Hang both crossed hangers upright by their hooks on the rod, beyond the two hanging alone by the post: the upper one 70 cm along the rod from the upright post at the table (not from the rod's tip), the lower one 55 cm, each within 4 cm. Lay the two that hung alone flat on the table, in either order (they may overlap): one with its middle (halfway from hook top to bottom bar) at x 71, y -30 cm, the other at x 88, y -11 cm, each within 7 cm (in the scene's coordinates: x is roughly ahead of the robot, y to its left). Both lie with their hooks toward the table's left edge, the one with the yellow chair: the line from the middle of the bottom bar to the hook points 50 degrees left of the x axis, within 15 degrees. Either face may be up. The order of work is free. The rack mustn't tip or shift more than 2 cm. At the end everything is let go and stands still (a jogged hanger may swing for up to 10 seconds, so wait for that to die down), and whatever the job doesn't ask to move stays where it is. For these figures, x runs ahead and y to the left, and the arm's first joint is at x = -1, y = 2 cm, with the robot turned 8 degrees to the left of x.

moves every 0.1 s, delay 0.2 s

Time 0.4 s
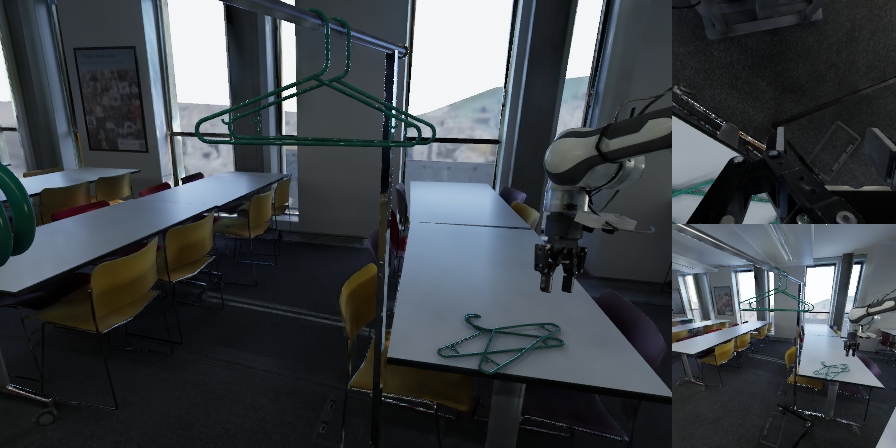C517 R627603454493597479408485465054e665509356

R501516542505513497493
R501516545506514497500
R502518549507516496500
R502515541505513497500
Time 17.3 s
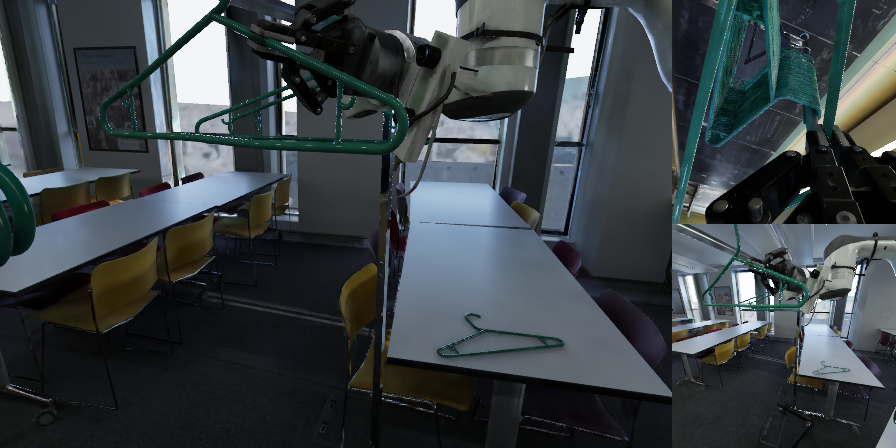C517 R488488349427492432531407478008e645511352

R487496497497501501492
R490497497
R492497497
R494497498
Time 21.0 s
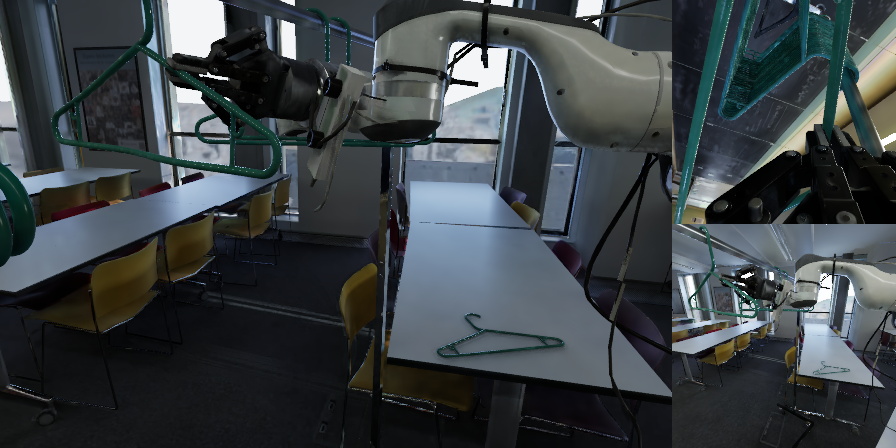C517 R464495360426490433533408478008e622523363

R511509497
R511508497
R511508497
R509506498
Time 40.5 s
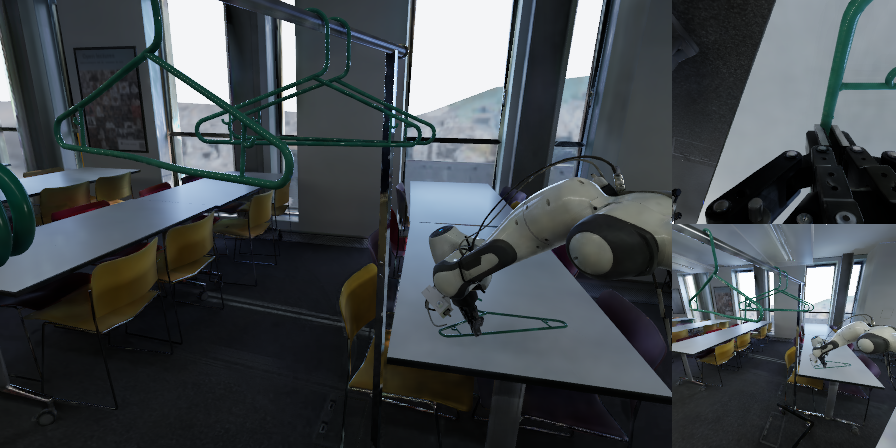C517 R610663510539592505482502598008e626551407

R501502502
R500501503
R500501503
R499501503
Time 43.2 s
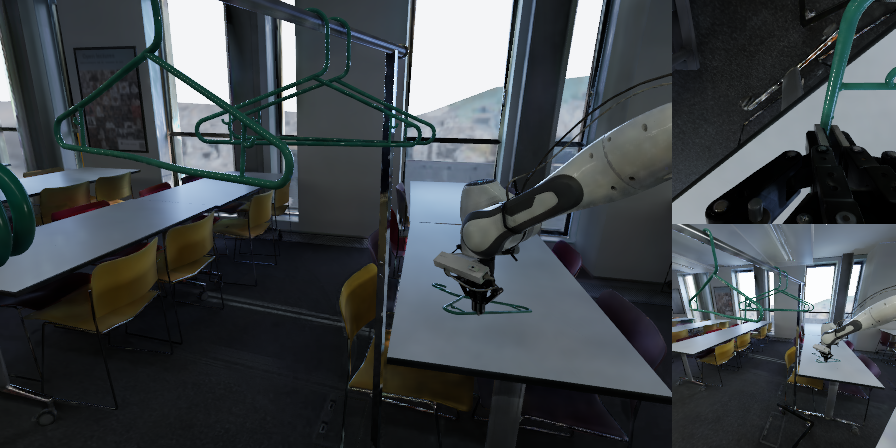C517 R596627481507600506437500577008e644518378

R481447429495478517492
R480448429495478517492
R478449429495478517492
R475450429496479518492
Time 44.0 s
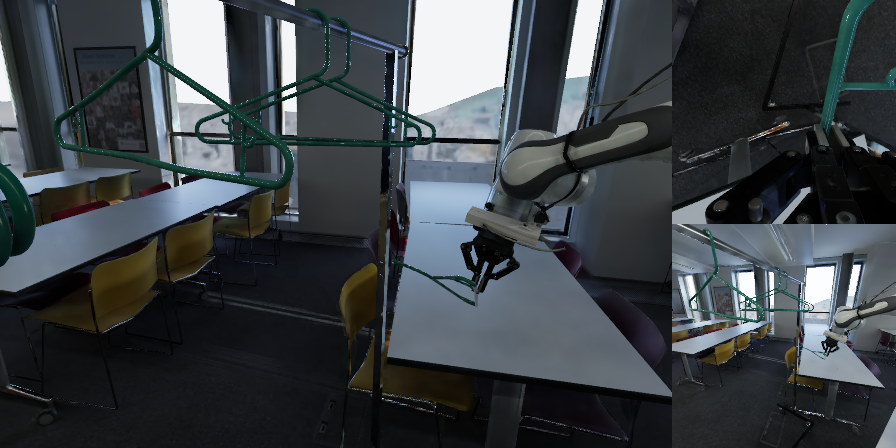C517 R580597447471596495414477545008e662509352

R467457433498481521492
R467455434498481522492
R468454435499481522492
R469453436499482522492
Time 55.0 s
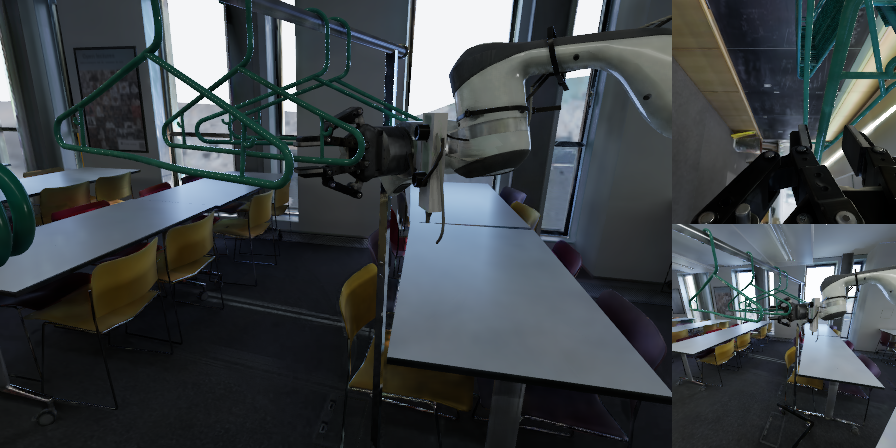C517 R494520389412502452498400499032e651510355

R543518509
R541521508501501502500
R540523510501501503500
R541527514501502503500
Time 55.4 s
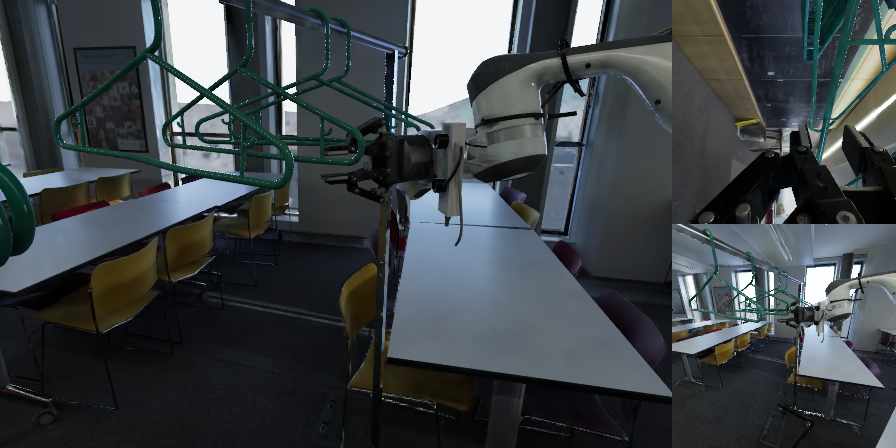C517 R503525397410503456497400500032e656509354

R536522511501501503500
R534521513501502504500
R533521515501503504500
R534523519501504505500
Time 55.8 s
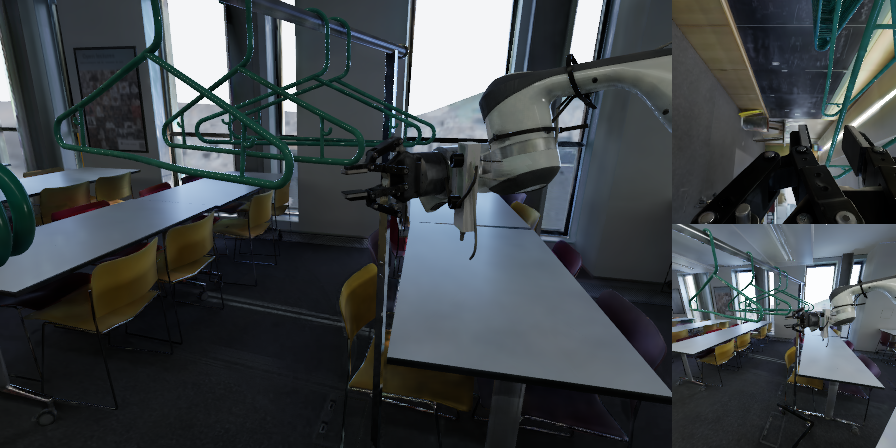C517 R510533404408504460496400498032e659509354

R529517514500503505500
R527517517500504506500
R524518520501504506500
R524521524501505506500
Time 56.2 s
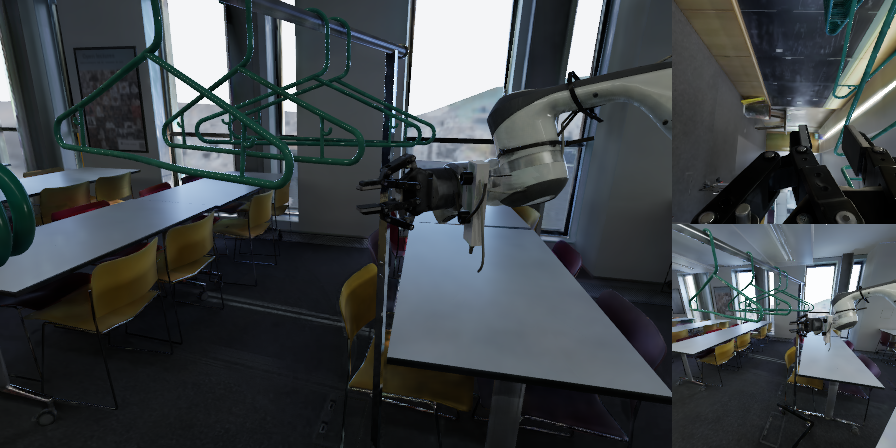C517 R516541412406505465496400497032e661509354

R520517519501504506500
R515518523501504506500
R510519527502505506500
R508521533502506506500
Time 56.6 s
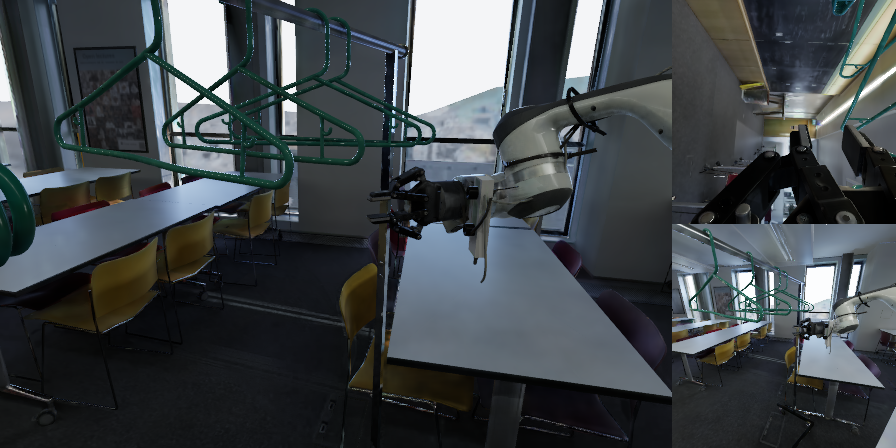C517 R521547420404504471497400496032e660509355

R506517527502504506500
R502515530502504506500
R498512534503505506500
R495511541503506507500
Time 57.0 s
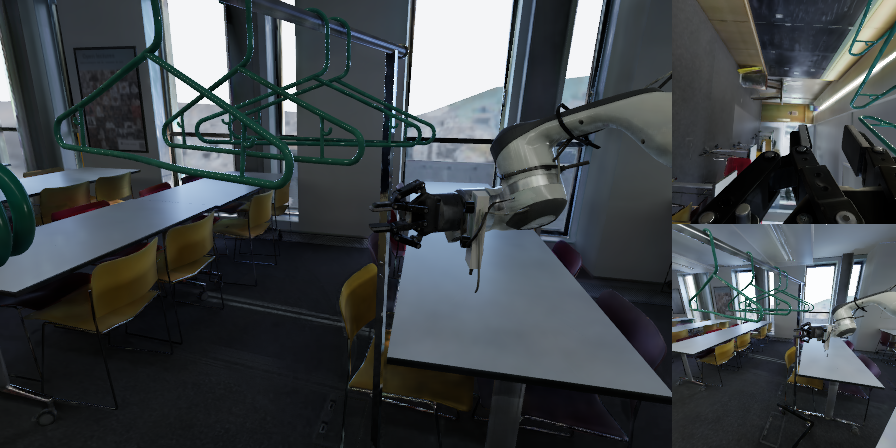C517 R522554430403502478499400495032e656510358

R495508534503505506500
R497505537503503507500
R499500541503503507500
R501497548502503508500
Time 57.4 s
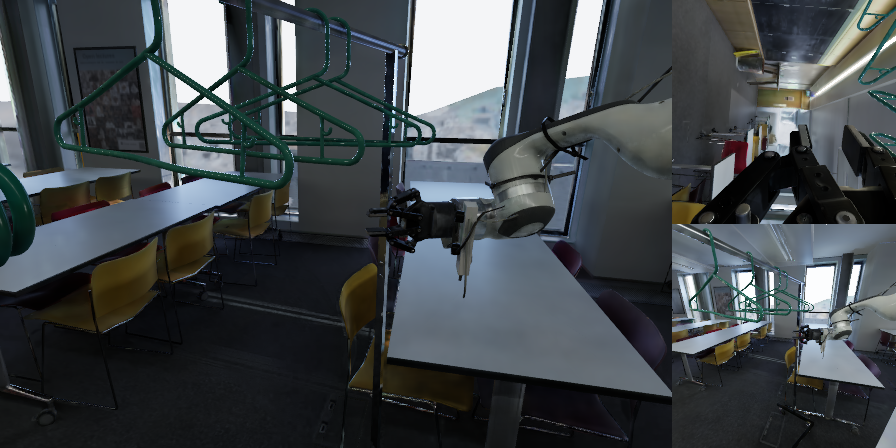C517 R520559440401500484501400494032e651511363

R501496539502502507500
R504491539501500508500
R507485539501498509500
R510480543500497510500
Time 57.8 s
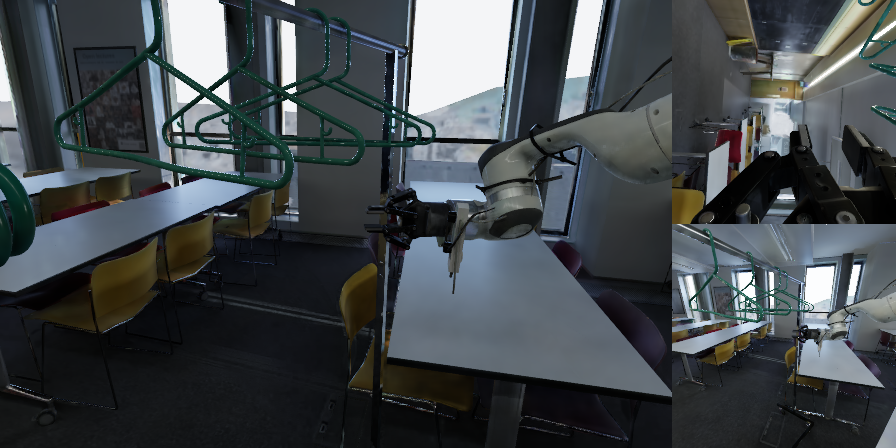C517 R521559452401497487504400493032e645514368

R509482536499498509500
R515473541497495510500
R520463545496492512500
R528450549495489513500
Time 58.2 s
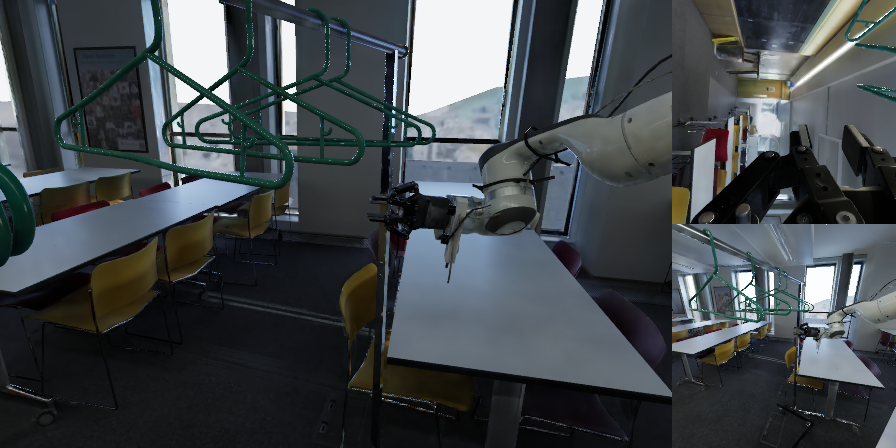C517 R524555463402490485511401494032e641517375

R533444551494487514500
R532439545495483514500
R530436539496481514500
R522434523499477513500
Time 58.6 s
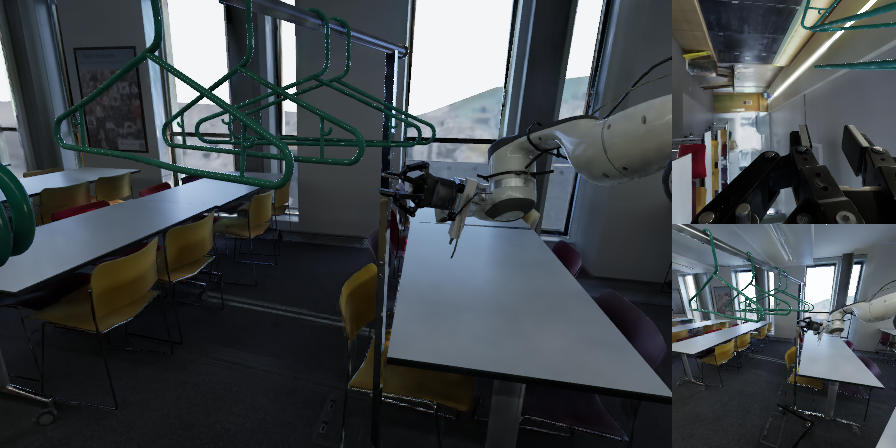C517 R533539477406476477524403502032e638523385

R516432510502474513500
R504437486506473511500
R495442468510472510500
R491458465510477508500
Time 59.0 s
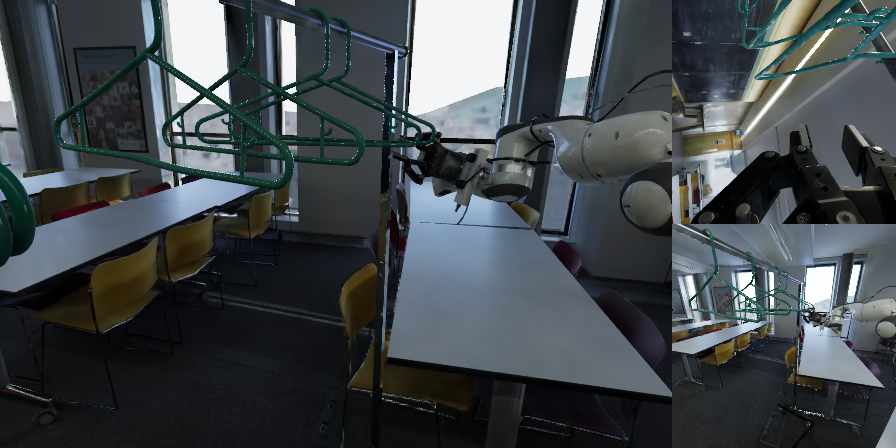C517 R539520482416465459534407510032e637533397

R492471470509483506500
R497483478507488504500
R502488484505491504500
R505489488504493504500
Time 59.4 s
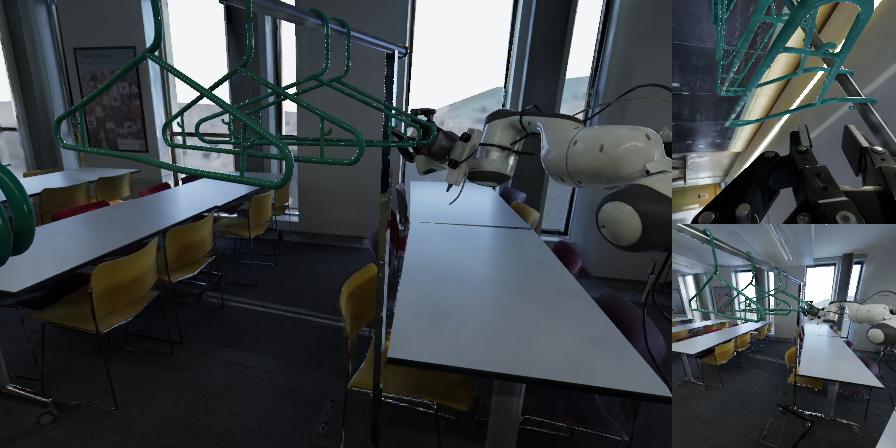C517 R535510473426465442537408509032e634540403

R506489489503494504500
R505489489503494503500
R505489489503494503500
R505490489503494503500
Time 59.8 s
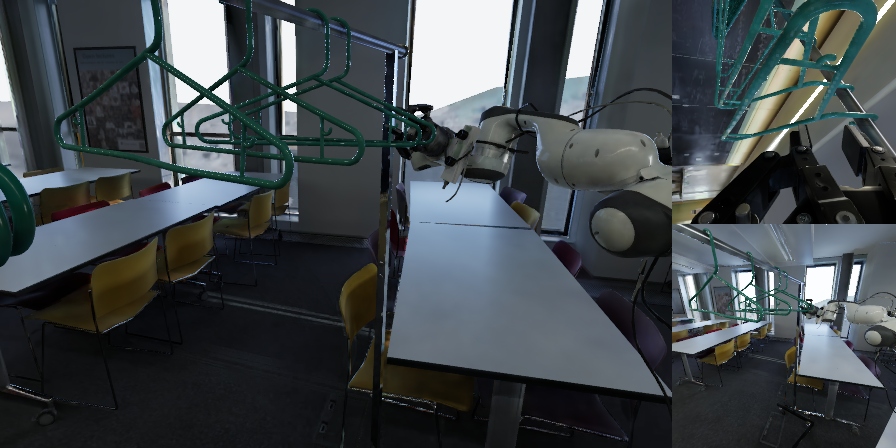C517 R534508470429466438538408508032e633542405

R506492491502495503500
R507494494501496503500
R507495496501497503500
R508495496501497503500
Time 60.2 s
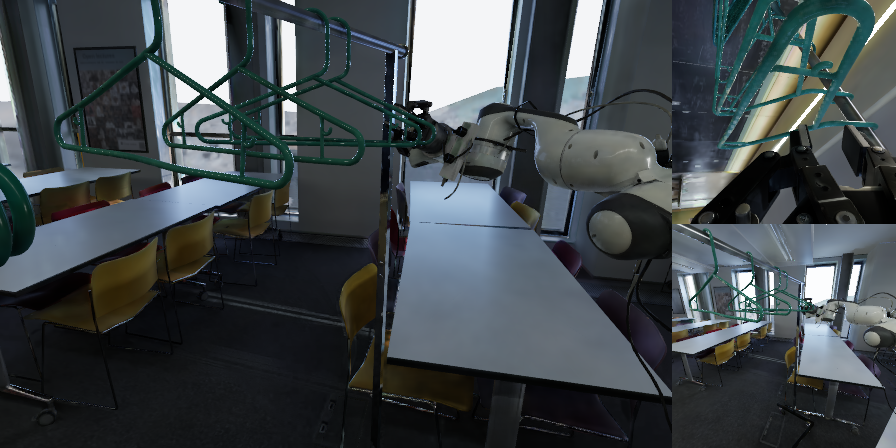C517 R533507468431467436538408507032e633543405

R508494496501497503500
R508494496501497503500
R506495497501498503500
R504497499
R502499499
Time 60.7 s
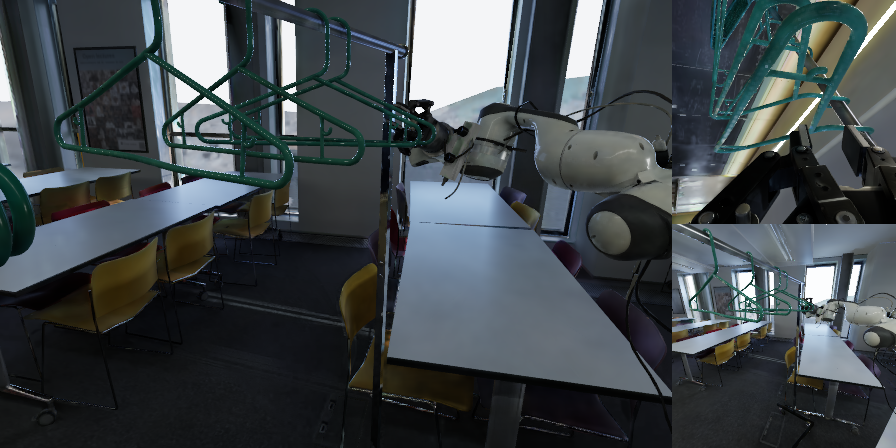C517 R535506468432466435539408507032e633544406

hold
hold
hold
hold
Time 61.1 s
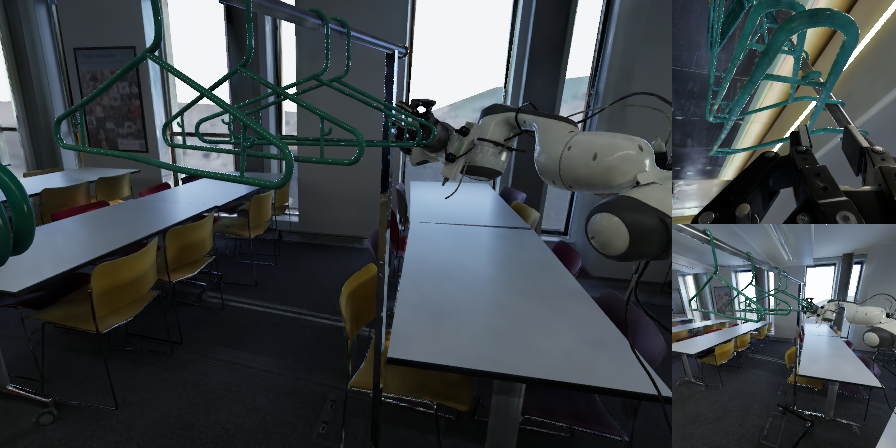C517 R536506467433465434540409508032e633544406

R493496494
R486493487500500500500
R480490482
R475488478
R473487478
R473486480499503498500
R480491487499504498468
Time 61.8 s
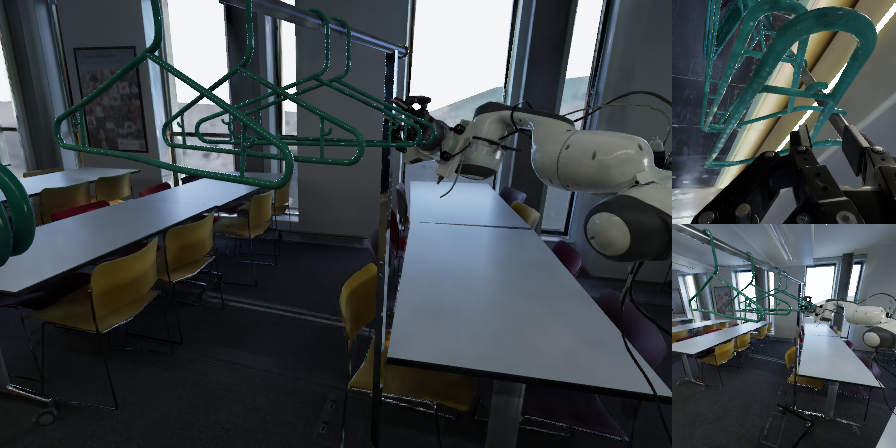C517 R531503461436465432541409509032e631544405

R488496493499504498468
R494500499499504498472
R496502501499504497482
R496502501499504497491
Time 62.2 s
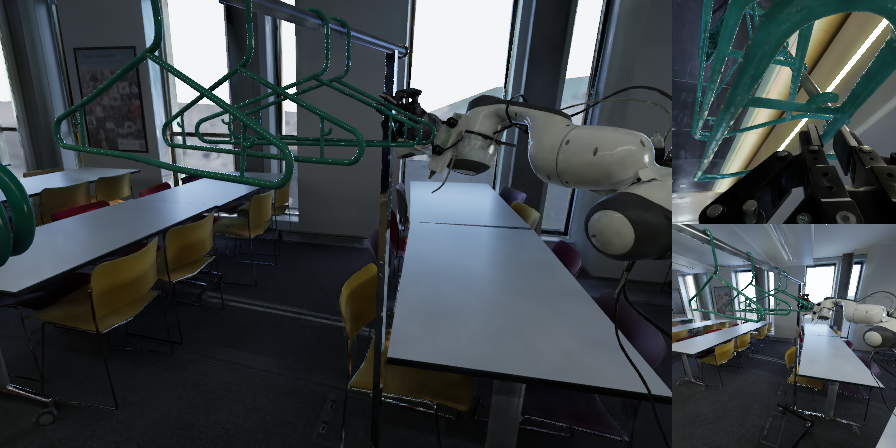C517 R527500457437464431542409509009e630542403

R496502501499504497491
R496502501499504498491
R497503501498503499491
R497505502
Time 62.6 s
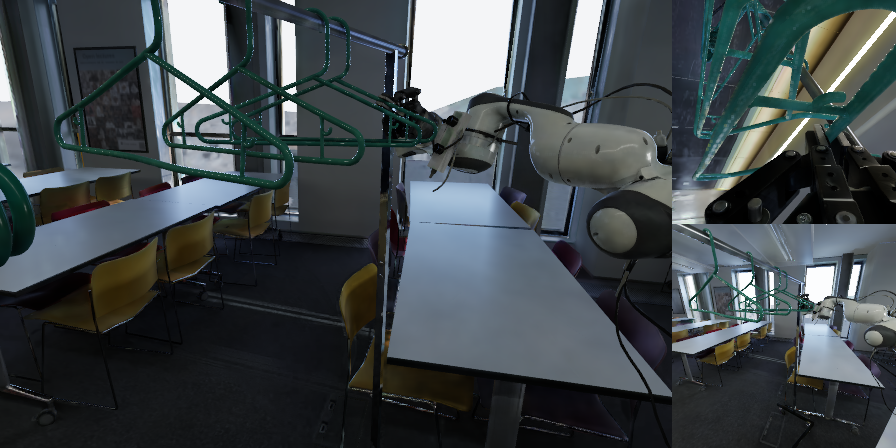C517 R527499457435466432540409507009e630541402

R498506502
R498506503
R498497503
R499488503
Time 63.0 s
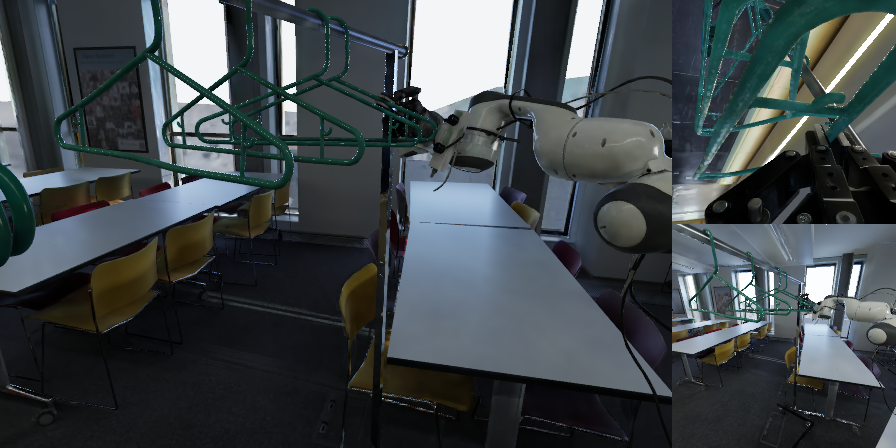C517 R526500457434465434540409508009e631539400

R500479502
R501473501
R506469500
R512468500
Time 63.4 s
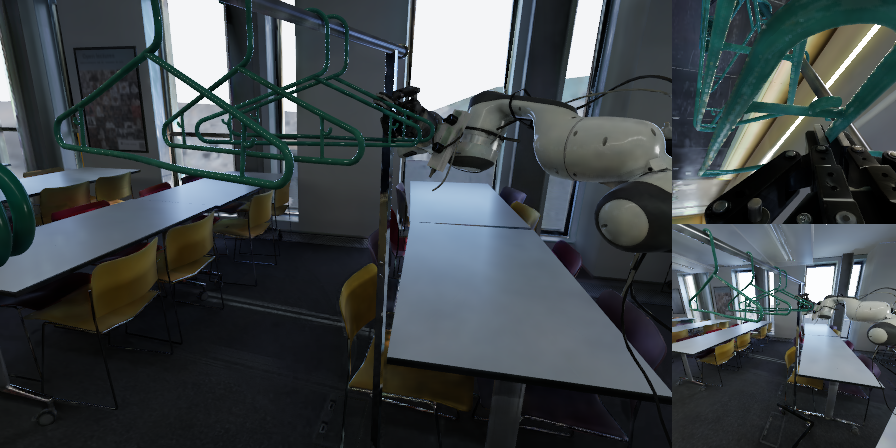C517 R525498458432465435540409508008e631538400

R525475502
R533483503
R537489503
R533494500499497500491
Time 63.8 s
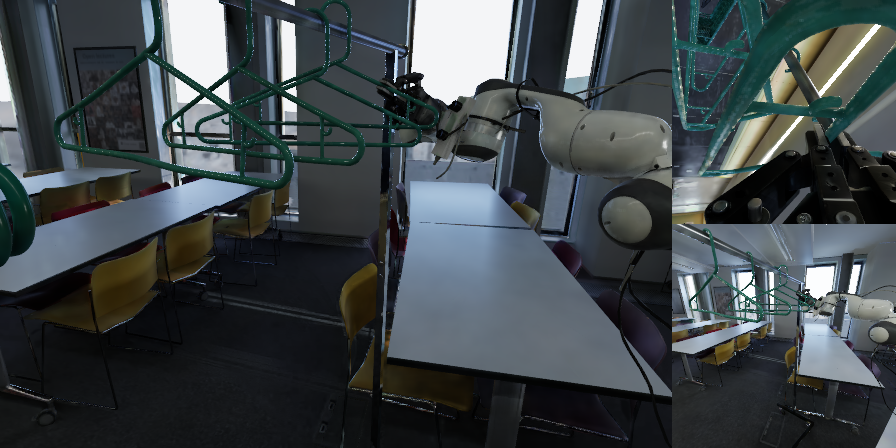C517 R529491458432466436540409506008e632537399

R530496497499496500491
R526497494500496500491
R523498494500496500491
R521498494501496500491
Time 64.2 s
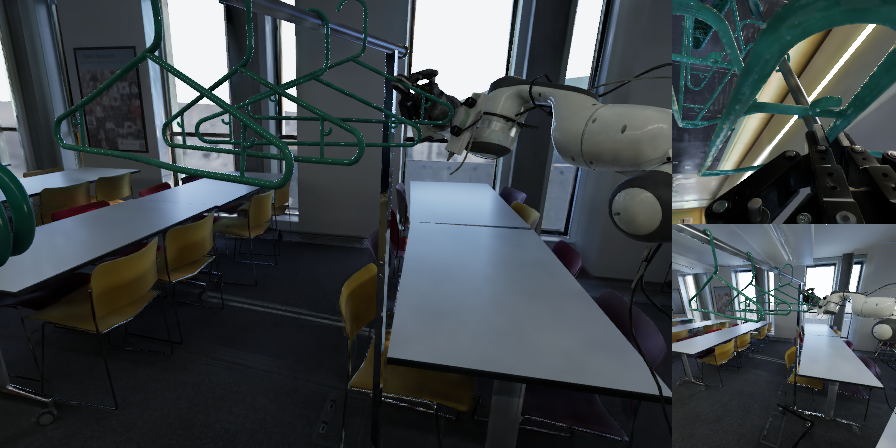C517 R536490460431465436540409507008e636534398

R520499495501496500491
R520499495501497500491
R520499496501497500491
R520499496501497500491
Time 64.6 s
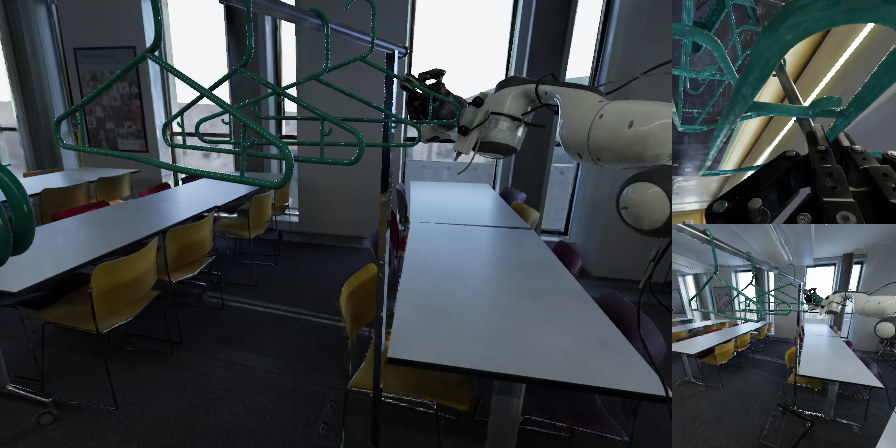C517 R539490459432465436540409508008e637532397

R517498496502497500491
R513498496502497501491
R511498496502497501491
R509499496502497501491
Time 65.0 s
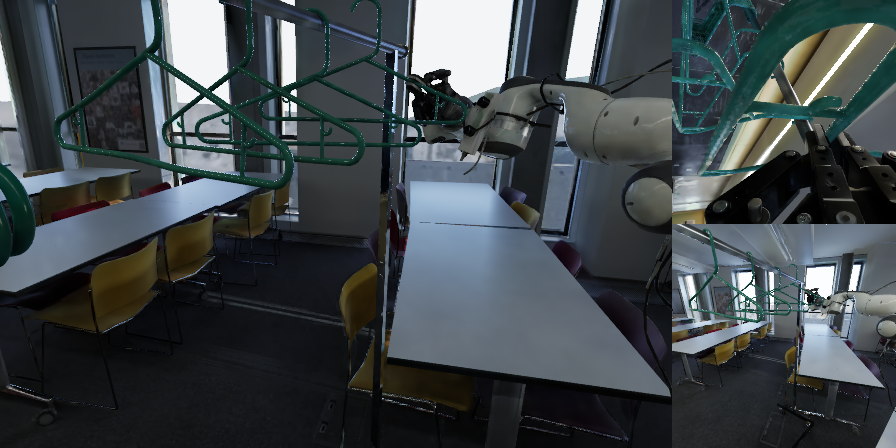C517 R542490460432464436539409509008e638531396

R509499496502497501491
R509499496502497501491
R508499497502497500491
R506499499
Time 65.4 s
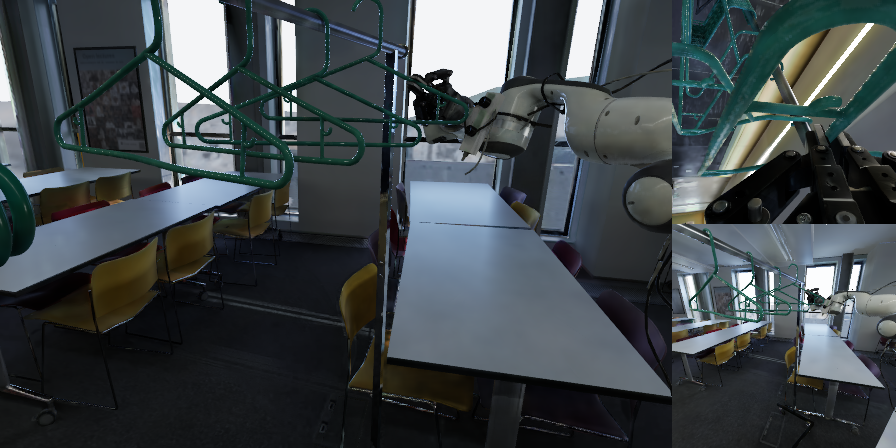C517 R543490459433465435540409509008e639531396

R503499500
hold
R498499501
R498499501
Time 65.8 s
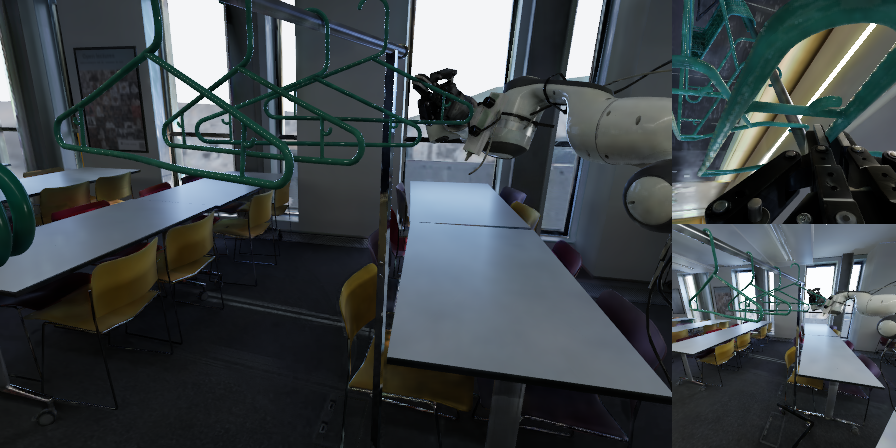C517 R545490458434465434540409508008e639531396

R498500501
R498501502
R498502503
R498502502
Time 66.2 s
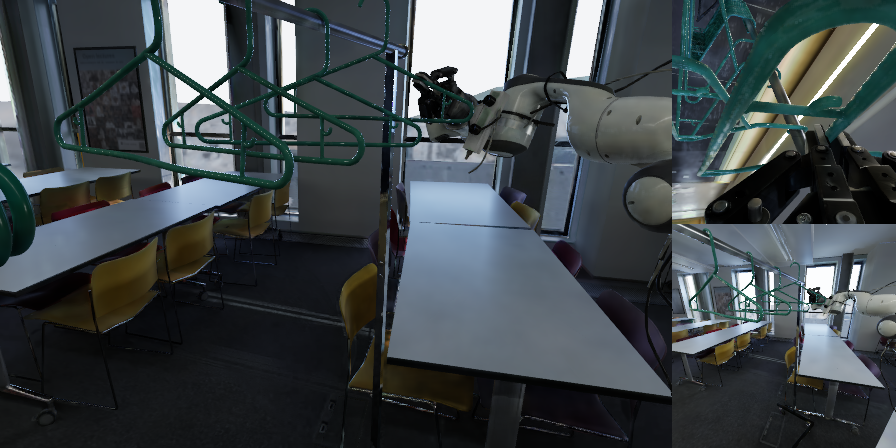C517 R544490458434465434540409508008e639531397

R499501502
hold
R501498501
R501498500
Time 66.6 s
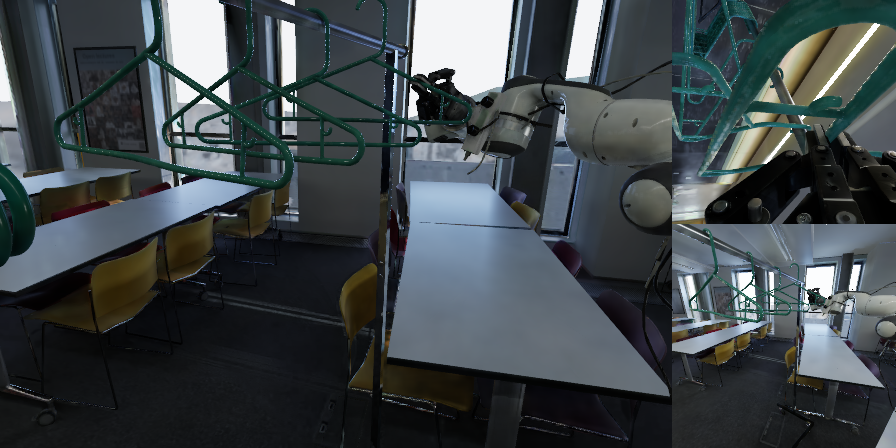C517 R544490458434466433539408508008e639532397

hold
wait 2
R514502503504503502491
R528504506508505502491
R541508507511507502491
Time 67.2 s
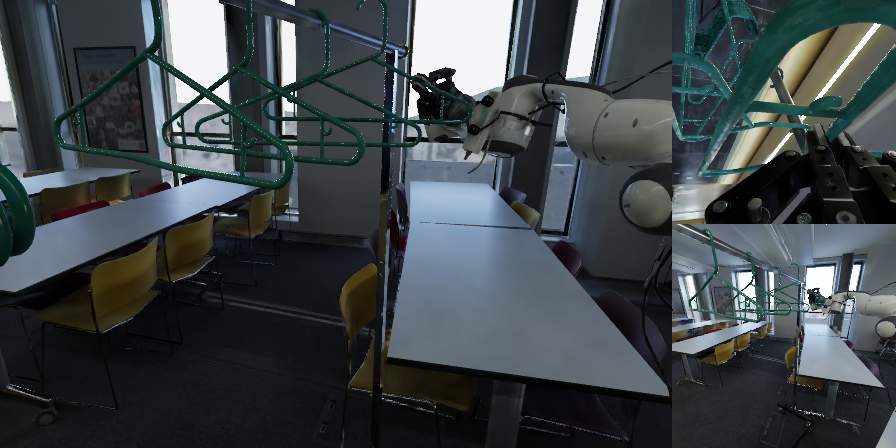C517 R544490459433466433539408508008e640532398

R548512505513508502491
R549515502514509501491
R536512498511507501491
R534515494509506501491
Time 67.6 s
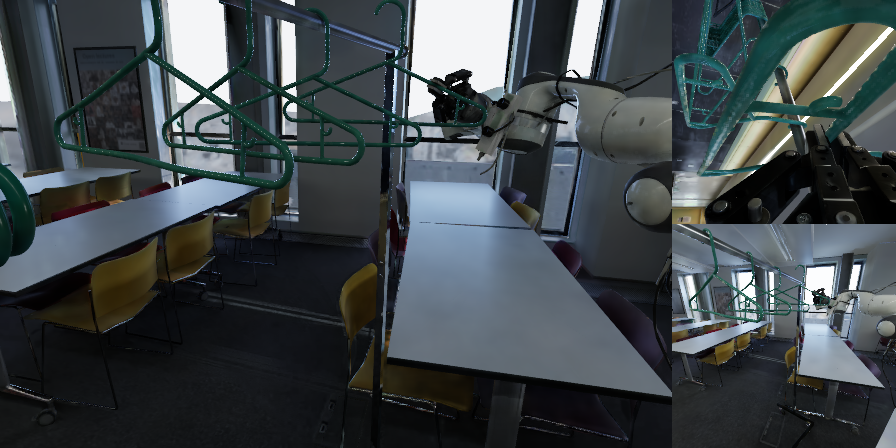C517 R556493463429473434540408494008e643531398

R534519492509506500491
R539525491510507499491
R533520491508506500491
R535520489507507499491
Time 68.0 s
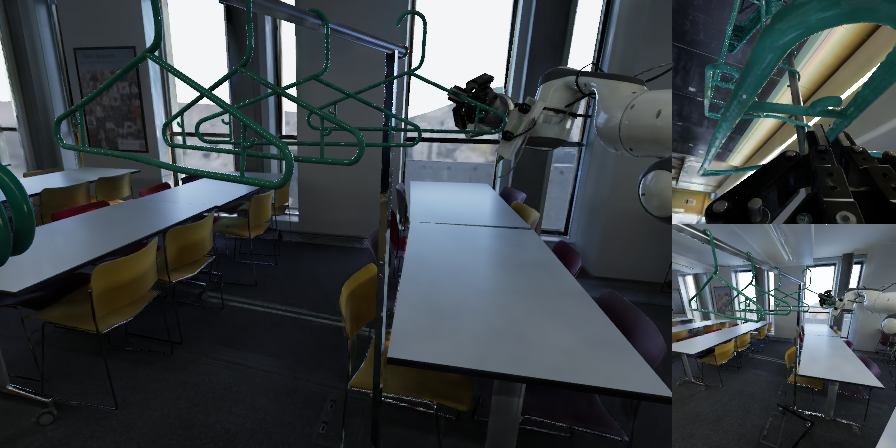C517 R566498465425481436537409483008e648527396

R535523487506507499491
R538528485507507498491
R531522485505506499491
R531524483505506498491
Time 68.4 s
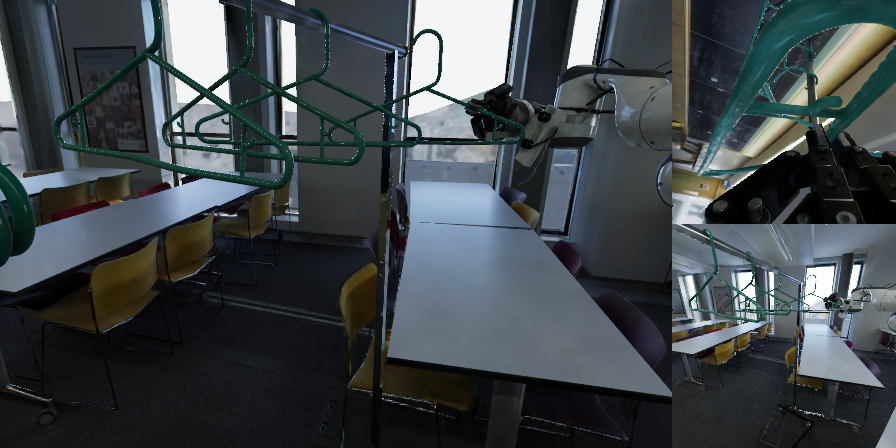C517 R576505465420490441531409474008e652523392

R531527482505506497491
R534532481506507496491
R527525482504505498491
R527526483504506498491
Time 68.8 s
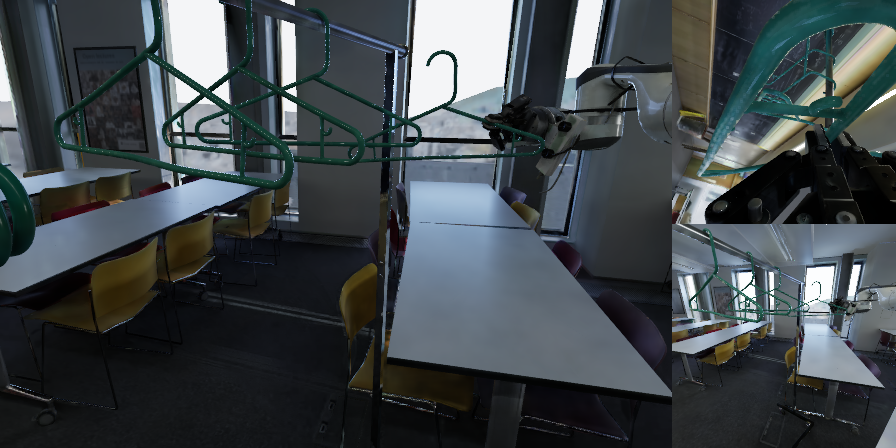C517 R585513465416498445524409467008e655519386

R526530483505507497491
R528536484506508496491
R522528486505507497491
R522528487505508497491
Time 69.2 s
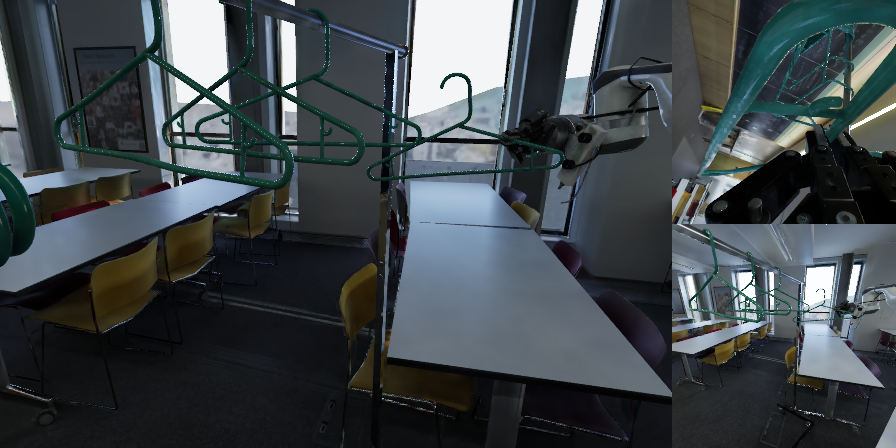C517 R594521463414505450516409463008e659516381

R522532489506509497491
R525538490507510496491
R519531489506508497491
R519532490507509497491
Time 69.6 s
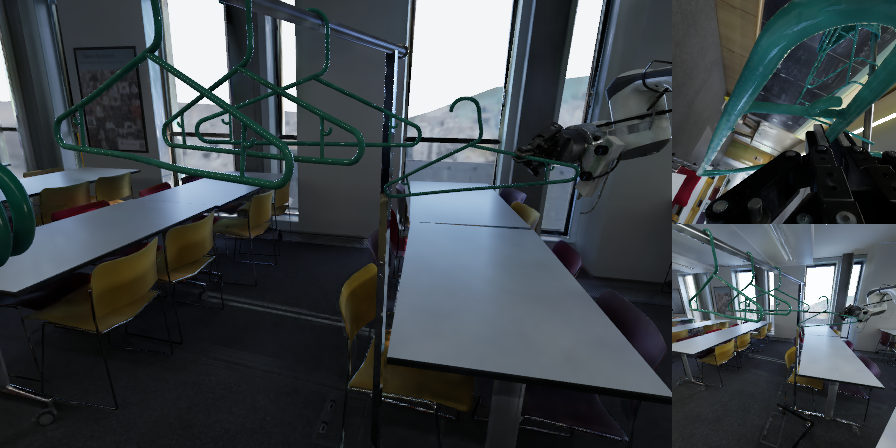C517 R602530464410512457508409458008e662514376

R519535492508509497491
R522540494509510496491
R517532492507508497491
R517533494508509497491
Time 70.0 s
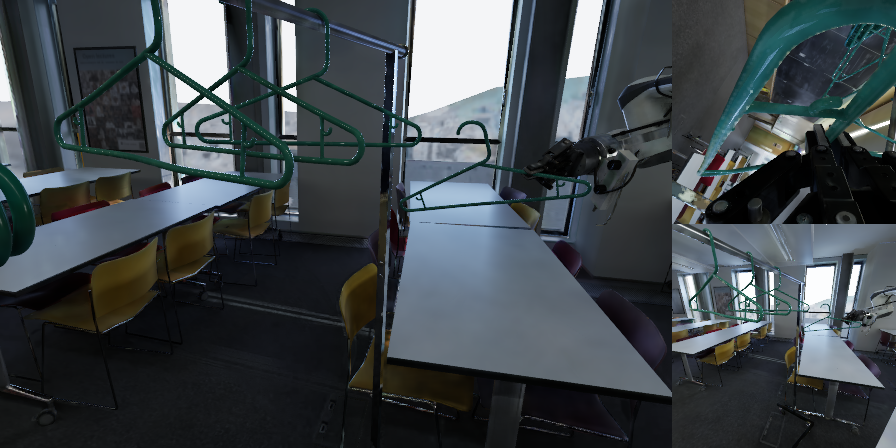C517 R609540466408519467498412453008e665512372

R516536497509510497491
R518541499510511496491
R513534495509508497491
R513535497509508497491
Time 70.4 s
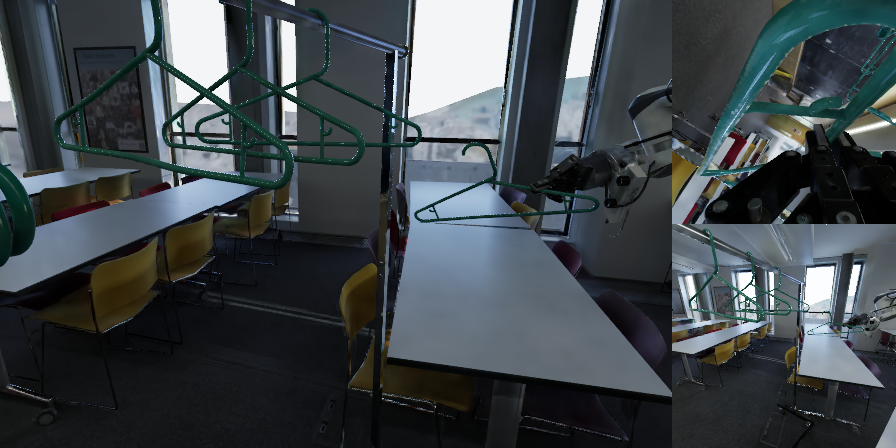C517 R615549469406525479489415449008e667511368

R513537500510509496491
R514541503511511496491
R511533498510508497491
R510534499510508497491
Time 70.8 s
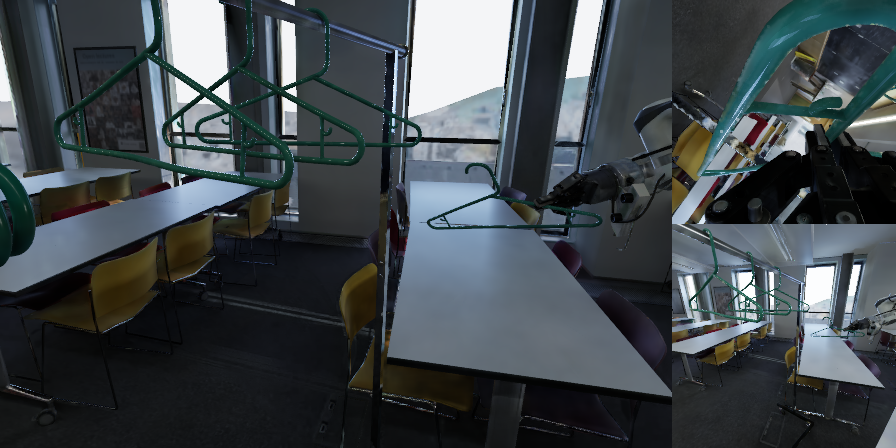C517 R620559474405531491479420444008e668511365

R510536502511509496491
R511540506512511495491
R506531500510508497491
R505531501510508498491
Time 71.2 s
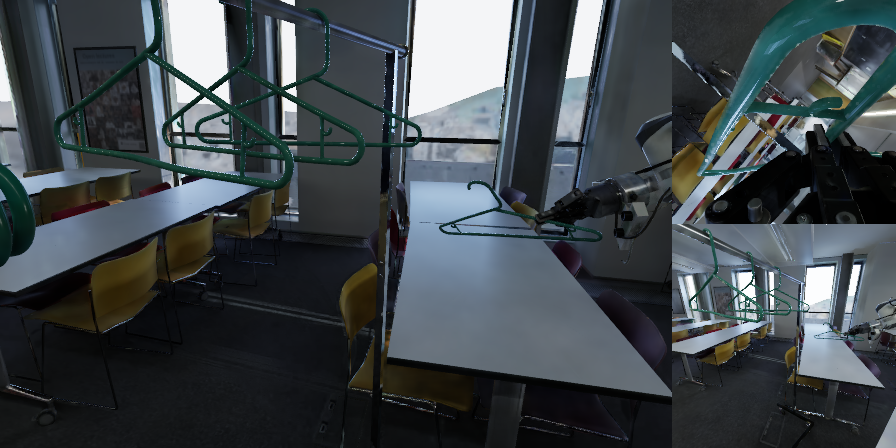C517 R624570480407535505469425441008e669510364

R505532504510509497491
R507537508511511496491
R503531503509508497491
R502533503509507496491
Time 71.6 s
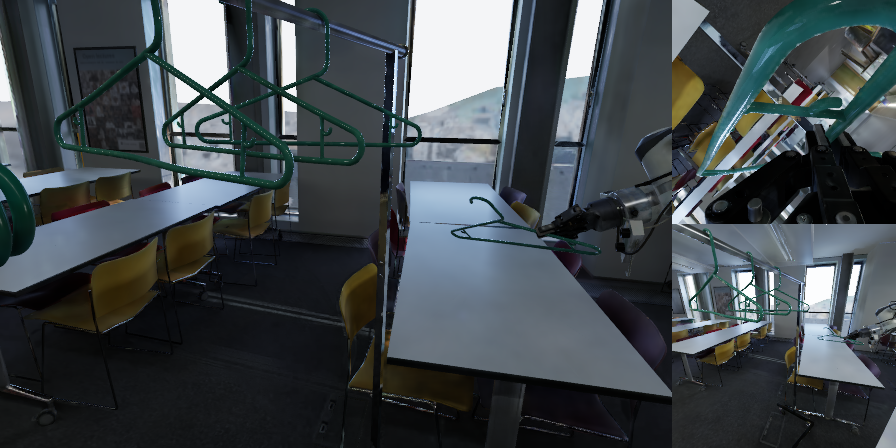C517 R629579485409538518459431440008e669510363

R503537505509508494491
R505543509509510493491
R502537505507507494491
R502539505507506493491
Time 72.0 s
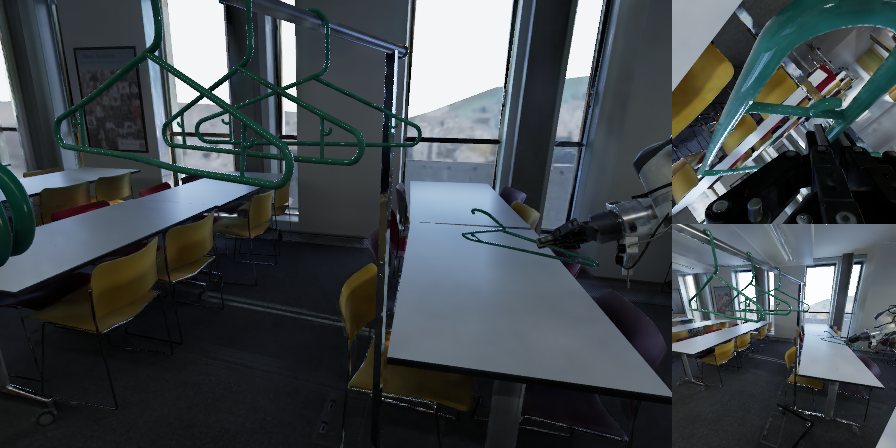C517 R632588490414540530450437440008e668510364

R504541507507507492491
R506545510507509491491
R502538505506506492491
R502540504505506491491
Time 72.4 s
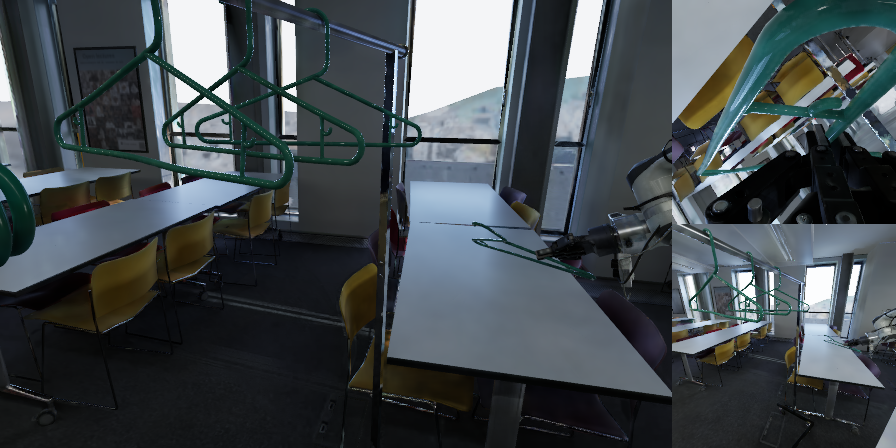C517 R636598496420543541441443443008e667511367

R504542506505507490491
R506546508505508489491
R503539503504506491491
R503541503504505490491
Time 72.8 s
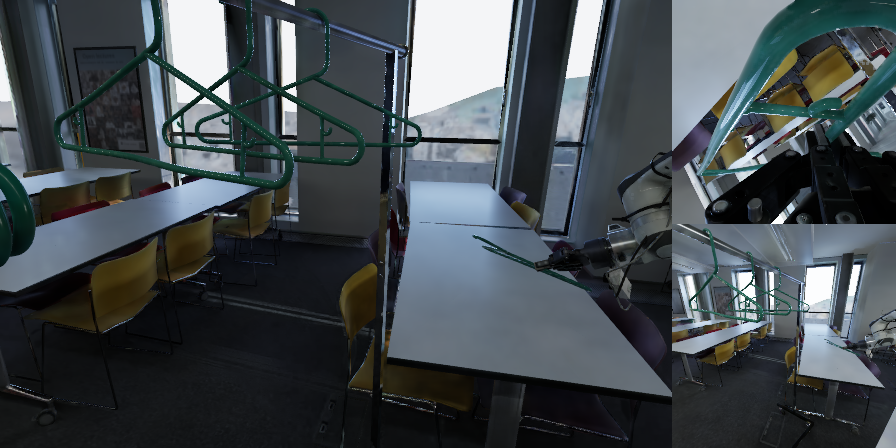C517 R639608501427547550431450447008e664512372

R505543505504506489491
R508547507504508488491
R505539504503505489491
R505541506502505488491
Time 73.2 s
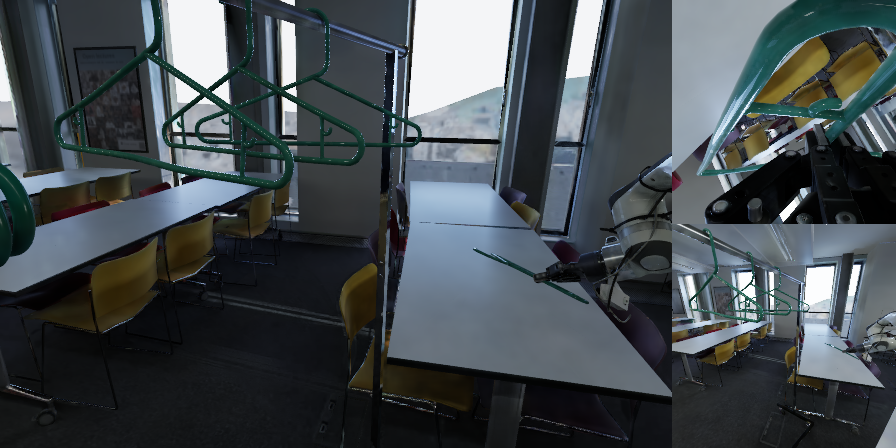C517 R643618505436550558424456453008e661515377

R507541509502506487491
R509545512502508486491
R505538508501505488491
R506541508501505487491
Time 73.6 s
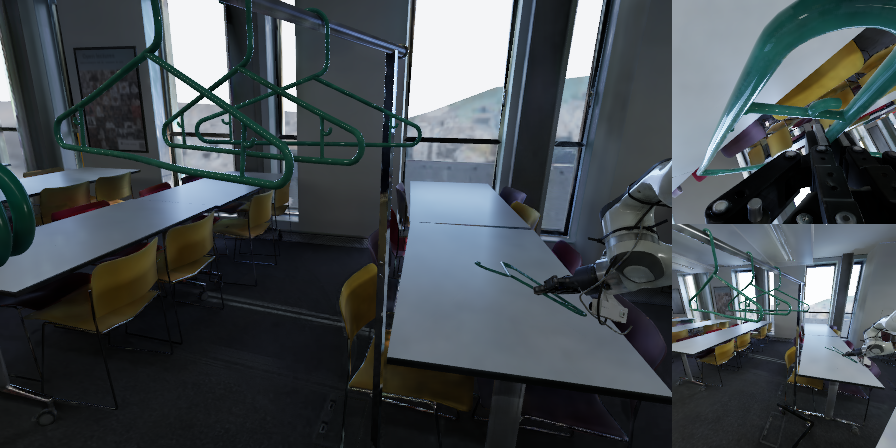C517 R646629509445554564416463460008e657518384

R508542510501506486491
R511546512501508485491
R507539508500505487491
R507542508499505487491
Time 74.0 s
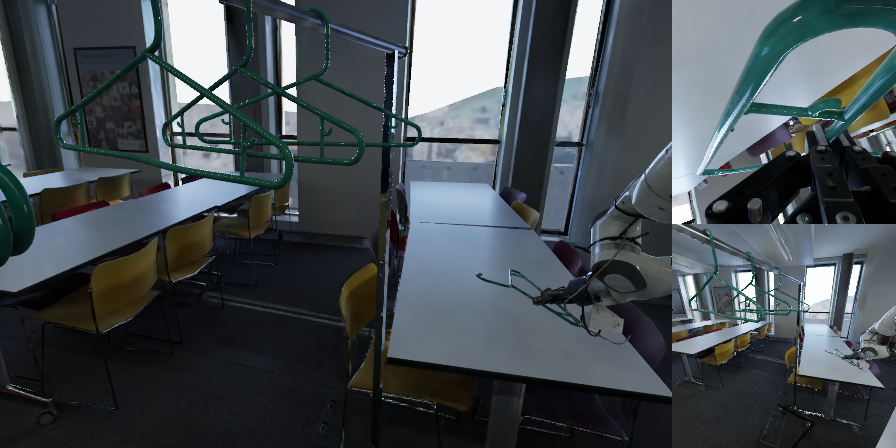C517 R649639513456558569410471467008e652523390

R509543509498506486491
R512547510498508484491
R508539506498505486491
R507542505498504487491
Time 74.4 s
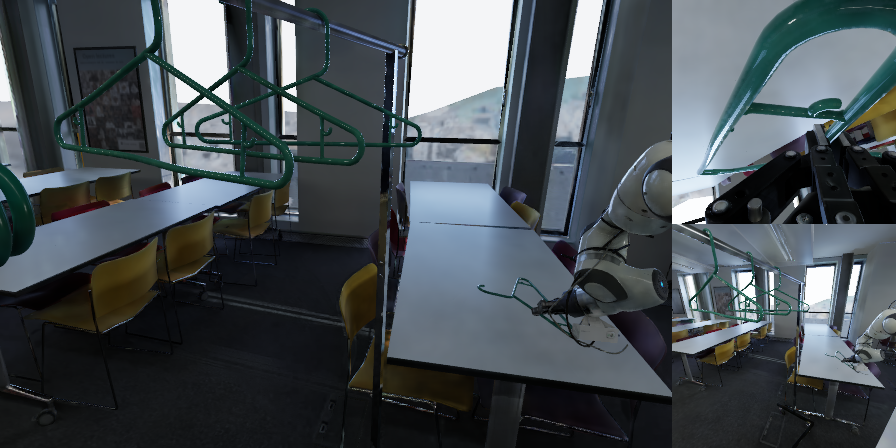C517 R652650517468561572405479476008e647529398

R508544504498503488491
R509540503499503489491
R508540501498502490491
R506536499498501491491
